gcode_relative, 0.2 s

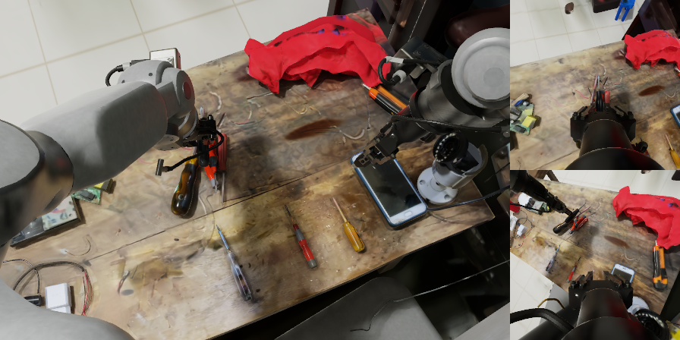R 363 -167 123, 19 33 -93, 32 -91 -26, 25. L 555 35 58, 16 -24 -96, -44 -89 14, 20. Camera 129 172 941, 34 -20 -92, -50 -86 0

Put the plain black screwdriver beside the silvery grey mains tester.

T1 G91 G1 X0.4 Y0.6 Z0.6 A0.0 B0.0 C0.0 S25.1
T2 G91 G1 X0.4 Y0.9 Z11.0 A0.0 B0.0 C0.0 S0.0
